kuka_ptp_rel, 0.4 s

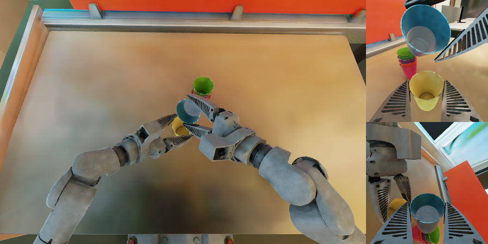R joints -33 -49 -31 -127 -14 -28 38, 598 -11 247, 64 59 -49, 67 -10 74, 84. L joints 43 27 17 -108 -10 40 -39, 590 7 131, 52 -69 -50, -80 -60 0, 84. Base. Camera 352 24 803, 36 -3 -93, 0 -100 3

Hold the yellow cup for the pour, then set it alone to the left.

R: PTP_REL {A1 -6.07, A2 19.06, A3 13.57, A4 -1.84, A5 16.32, A6 -29.26, A7 -2.93}
R: GRIP(69.8)
L: GRIP(70.2)
